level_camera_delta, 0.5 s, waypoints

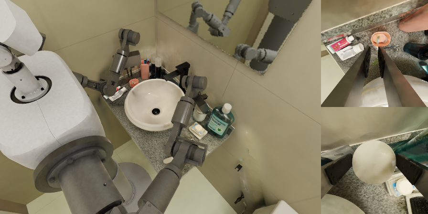R 257 847 633, 44 87 20, 41 0 -91, 85. L -211 827 889, -2 100 6, 94 0 34, 14. Camera 955, 0 80 60, 100 0 0

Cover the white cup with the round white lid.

R500506501499501500509 L498502500500500500500
